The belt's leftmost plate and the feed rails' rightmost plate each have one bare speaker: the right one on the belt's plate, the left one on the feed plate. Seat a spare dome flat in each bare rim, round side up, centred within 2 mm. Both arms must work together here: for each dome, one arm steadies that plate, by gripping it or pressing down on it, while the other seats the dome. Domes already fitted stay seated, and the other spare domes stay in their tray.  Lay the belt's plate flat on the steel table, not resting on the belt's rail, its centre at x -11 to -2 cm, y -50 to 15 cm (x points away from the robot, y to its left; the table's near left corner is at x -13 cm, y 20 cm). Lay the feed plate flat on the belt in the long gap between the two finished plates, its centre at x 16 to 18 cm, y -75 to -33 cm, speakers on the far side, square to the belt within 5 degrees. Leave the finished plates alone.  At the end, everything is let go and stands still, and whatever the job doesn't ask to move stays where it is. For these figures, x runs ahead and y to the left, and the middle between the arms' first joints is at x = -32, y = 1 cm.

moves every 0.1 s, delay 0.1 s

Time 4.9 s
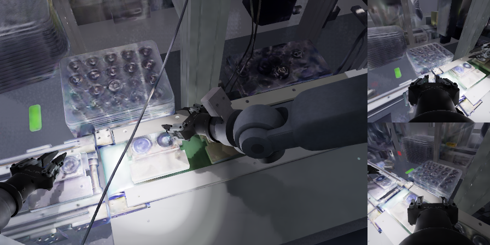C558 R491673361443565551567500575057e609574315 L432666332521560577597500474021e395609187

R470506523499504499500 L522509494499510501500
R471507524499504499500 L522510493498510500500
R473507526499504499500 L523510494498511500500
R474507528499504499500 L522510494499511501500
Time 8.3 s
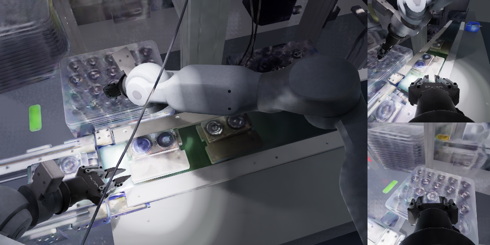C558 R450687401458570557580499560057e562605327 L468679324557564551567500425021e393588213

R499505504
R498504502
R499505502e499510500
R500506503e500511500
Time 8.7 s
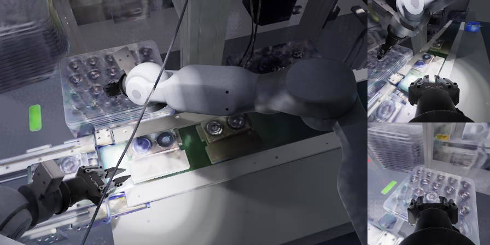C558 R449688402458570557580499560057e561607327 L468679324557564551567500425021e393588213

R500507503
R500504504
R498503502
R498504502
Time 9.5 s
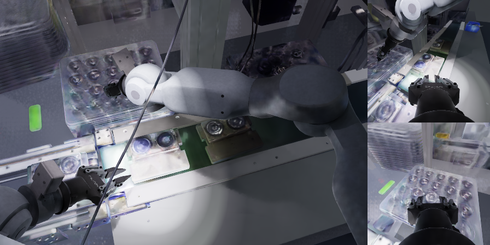C558 R448692404458570557581500559057e559610327 L468679324557564551567500425021e393588213

R500505502
R501504501
R500504500e501507500
R500504499e501507500
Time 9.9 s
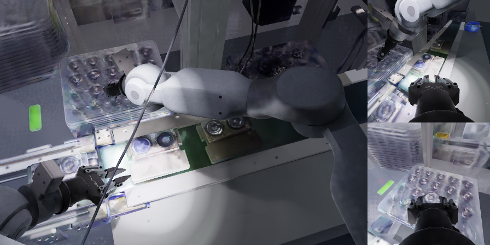C558 R448693405458570557580499559057e559611327 L468679324557564551567500425021e393588213

R501504499
R502503501
R502503500
R502503500
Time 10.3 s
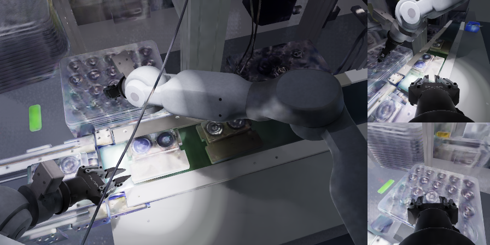C558 R448694404458570557580500560057e559613327 L468679324557564551567500425021e393588213

R503504499
R503505499
R500500500
hold
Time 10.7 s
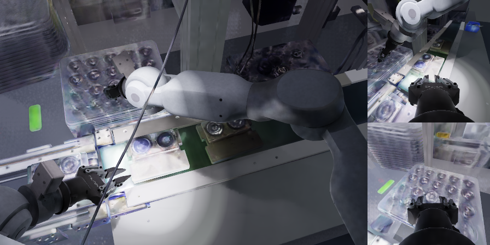C558 R448694404458570558580500560057e559613327 L468679324557564551567500425021e393588213

hold
hold
R500500500500500500479
R500500500500500500479
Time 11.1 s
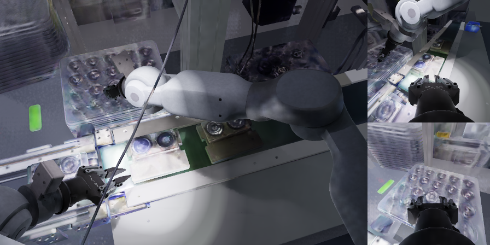C558 R448694405458570557580500559054e559613327 L468679324557564551567500425021e393588213

R500501499500500500484
R500501499500500500493
R500501499500500500493
R500501499500500500493
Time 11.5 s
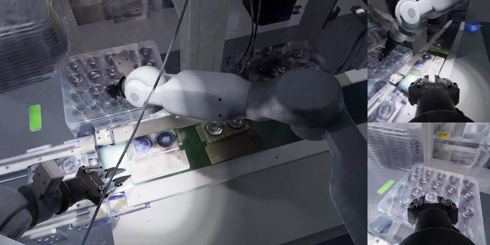C558 R448694405458570558581499559043e559613327 L468679324557564551567500425021e393588213

R500495499
R500489500
R504479496
R507472493
R504481495
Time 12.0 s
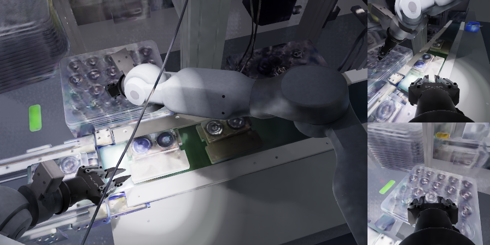C558 R449690403459571557581499559043e560611327 L468679324557564551567500425021e393588213

R500491498
R500498500
R501497502
R501497503
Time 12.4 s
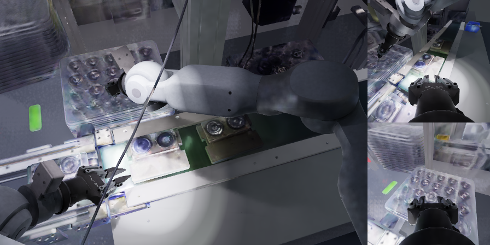C558 R449687401458571557580500560043e563609328 L468679324557564551567500425021e393588213

R501497503
R501497502
R501498502
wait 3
R508497489500497500490
R516494479500495501490
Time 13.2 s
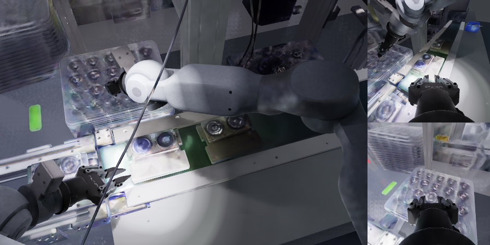C558 R450686401458570557580499560043e565608328 L468679324557564551567500425021e393588213

R520492472500494500490
R519494467500493500490
R518493466500493500490
R520494467499493500490
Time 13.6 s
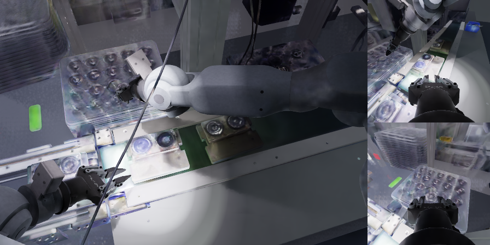C558 R459683392453570554576500566043e578604329 L468679324557564551567500425021e393588213

R519494467500493500490 L504503503
R521495467500493500490 L508506506
R520498466499493499490 L512509509
R520498466499492499490 L513511511
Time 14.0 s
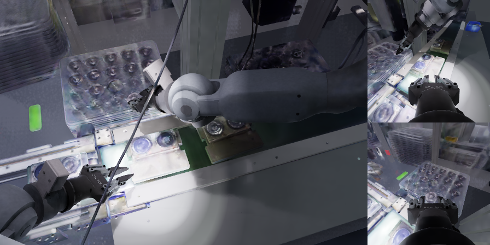C558 R468680381449570550570500572043e592601327 L470680326557564551567500425021e394587217

R520500466500492500490 L512511511
R522502467500492500490 L511510510
R521504466499492500490 L506510506
R521504467499492500490 L502510502
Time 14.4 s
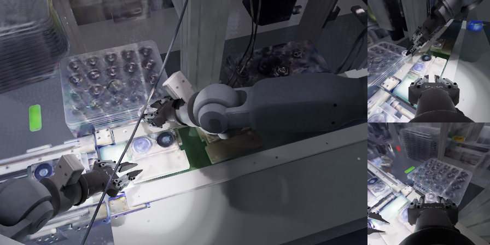C558 R477679369444570544562500579043e604599324 L475685330557564551566500425021e395585226

R513504478499495500490 L499506500
R511505481499496499490 L500504500
R511505480500495499490e513494493 L500504500
R514506480500495500490 L500504499
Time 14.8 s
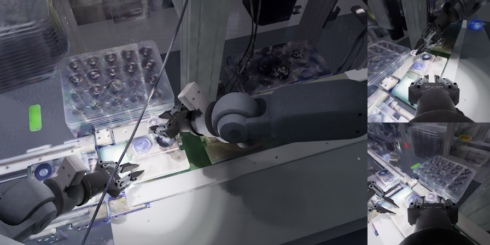C558 R482680361441570540555500583043e612598321 L475687330558564551567500425021e395586228

R508504487500497500490 L499502500
R507503489499498500490 L499502500
R506502489499497500490 L499503499
R507503490 L499503498
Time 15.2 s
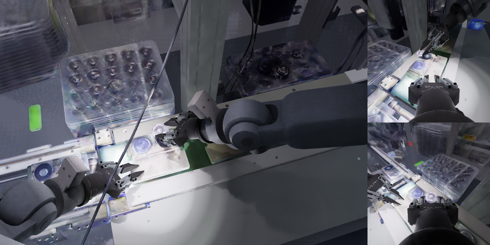C558 R486681356439570537552500586043e617597319 L475688330558564551567500425021e395586229

R505503491500498500490 L499503498
R504503492 L499504498
R505503493 L499504498
R504502493500498499490 L498504498
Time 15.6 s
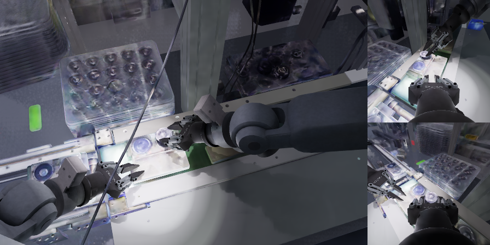C558 R488682353438570536550500587043e619597317 L475688331558563551566500425021e395586229

R504502494 L498504498
R503502494 L498505498
R502502495 L498505498
R501502498 L498505497
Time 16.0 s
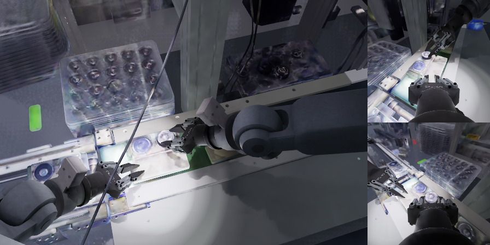C558 R489682351438570535548499588043e620597316 L475688331558563552566500425021e395586229

L498505497
L498505497
L498505497
L498505497
L498505497
L498505497
L498505497
R499502500 L498505497
R498504501 L498505497
R497506502 L498505497
R497504501 L498505497
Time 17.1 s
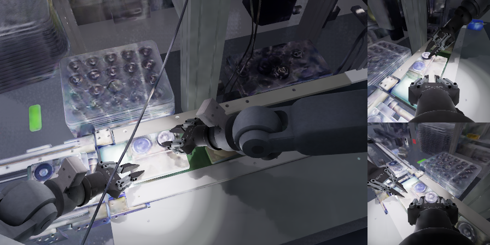C558 R489683352438570535549499587043e620597317 L475688331558563552566500425021e395586229

R498503499 L498505497
R499503498 L498505497
R499504498 L498505497
R499504498 L498505497
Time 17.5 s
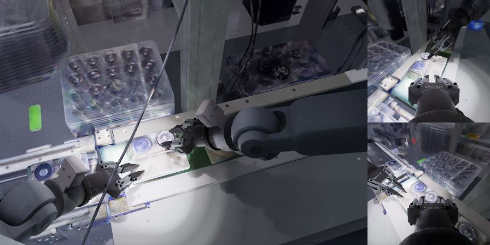C558 R489685352438570535549499587043e620598317 L475688331558563552566500425021e395586229

R499504498 L498505497
R500504498 L498505497
R500500500 L498505497
L498505497
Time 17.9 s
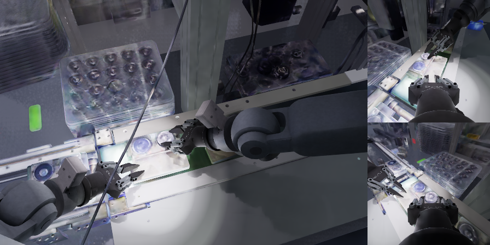C558 R489685352438570535549499587043e620598317 L475688331558563552566500425021e395586229

L498505497
L498505497
L498505497
R499500498 L498505497
R498500497 L498505497
R498500497 L498505497
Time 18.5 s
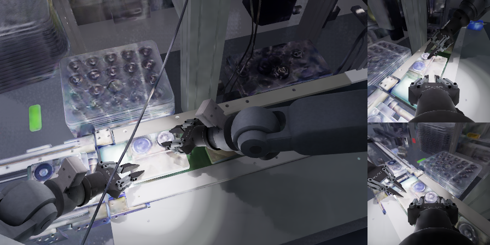C558 R489685352438570535549499587043e619598317 L475688331558563552566500425021e395586229

R499500497 L498505497
R499500497 L498505497
R499500497 L498505497
R499500497 L498505497
R499500497 L498505497
R499500498 L498505497
R499500498 L498505497
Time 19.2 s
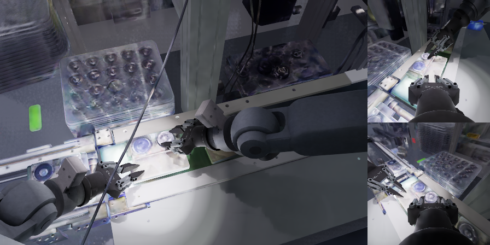C558 R489685352438570535549499587043e619598317 L475688331558563552566500425021e395586229

L498505497
L498505497
L498505497
R500500501501501500514 L498505497
L498505497
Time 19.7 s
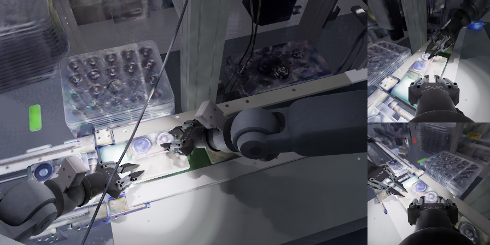C558 R489685352438570535549499587044e619598317 L475688331558563552566500425021e395586229

L498505497
R500499500500500501496 L498505497
R500496500 L498505497
R501493501500500500504 L498505497
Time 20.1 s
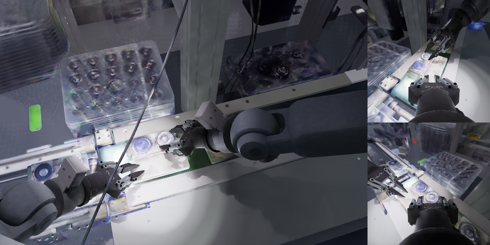C558 R489685351438570535549499587052e619598317 L475688331558563552566500425021e395586229

R500493501500496500527 L498498497
R499494501501491500526 L498491497
R502498504501488499517 L492481505499498500536
R503499504500485499505 L485476512500495499536
